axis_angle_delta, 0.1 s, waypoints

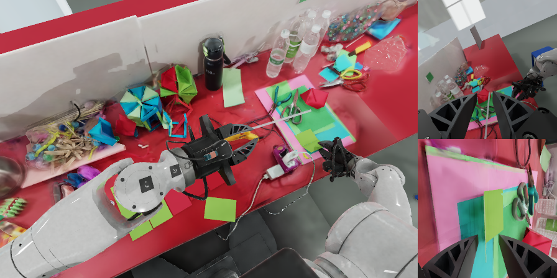R 250 -560 37, 79 -8 -61, 60 -6 80, 24. L 284 -190 413, 5 -97 -25, -92 5 -40, 29. Camera 114 7 892, 39 -21 -90, -48 -88 0

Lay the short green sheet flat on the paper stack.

right position: -2.7 0.3 2.5; rotation: -0.10 0.39 0.91 0.1; gripper: 2.5
left position: 0.0 0.0 0.0; rotation: 0.64 0.51 0.57 0.7; gripper: 3.0
